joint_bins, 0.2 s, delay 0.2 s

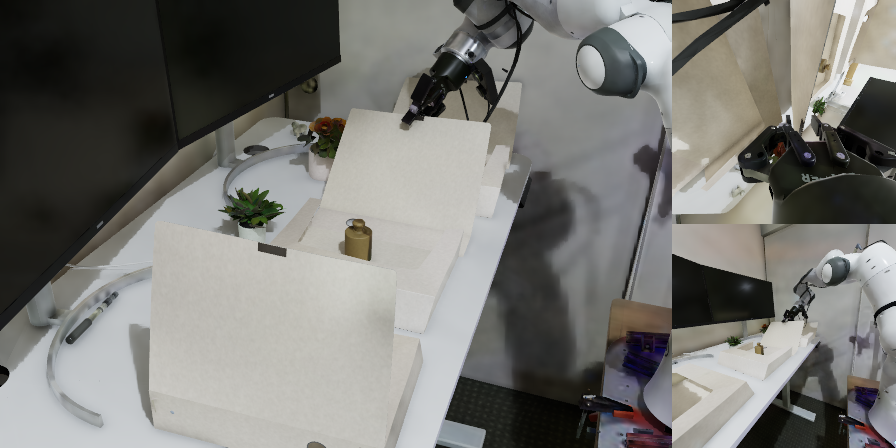R joints -30 30 -20 -81 56 89 -42, 596 -321 162, 39 64 -66, 9 69 72, 41. Camera 242 1088 745, 30 -81 -50, -94 -35 1

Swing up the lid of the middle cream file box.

127 129 128 131 128 125 131 3
